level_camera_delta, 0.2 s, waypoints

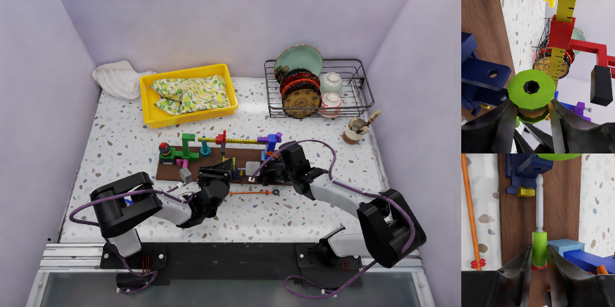R 111 902 437, -66 64 39, 4 -49 87, 16. L -3 873 439, 14 28 95, 0 -96 29, 37. Camera 966, 0 87 49, 100 -1 0

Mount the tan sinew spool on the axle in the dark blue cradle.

R499500500500499500485 L495513499498501501485
